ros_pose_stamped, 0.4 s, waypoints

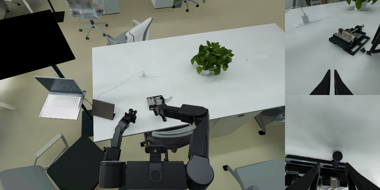R 540 -63 37, 31 15 -94, -46 89 -1, 43. L 516 122 78, 80 -52 -30, -55 -84 0, 6. Camera -82 46 1257, 55 1 -84, 0 -100 -1
right_pose: {position: {x: 0.5402, y: -0.0632, z: 0.0372}, orientation: {x: -0.232, y: 0.957, z: 0.037, w: 0.173}}
right_gripper: {position: 0.0430}
left_pose: {position: {x: 0.5155, y: 0.1216, z: 0.0778}, orientation: {x: 0.774, y: -0.230, z: 0.566, w: 0.169}}
left_gripper: {position: 0.0063}

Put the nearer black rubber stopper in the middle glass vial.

right_pose: {position: {x: 0.5340, y: -0.0569, z: 0.0200}, orientation: {x: -0.194, y: 0.966, z: 0.034, w: 0.169}}
right_gripper: {position: 0.0438}
left_pose: {position: {x: 0.5155, y: 0.1218, z: 0.0777}, orientation: {x: 0.774, y: -0.230, z: 0.566, w: 0.169}}
left_gripper: {position: 0.0070}
